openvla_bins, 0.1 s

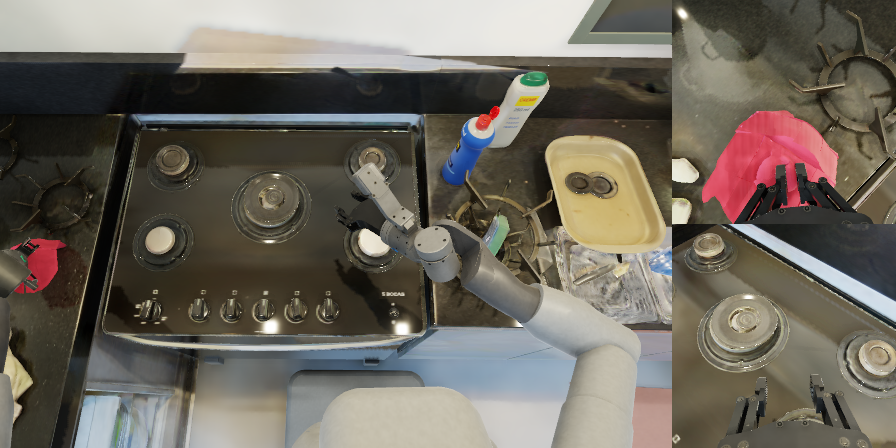R 24 -43 918, -56 -37 74, 73 -65 23, 41. L -651 65 920, -47 -5 88, 61 -74 28, 10. Camera 982, 0 -37 -93

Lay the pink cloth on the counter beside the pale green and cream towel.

112 130 137 130 125 122 142 132 138 127 128 128 128 0
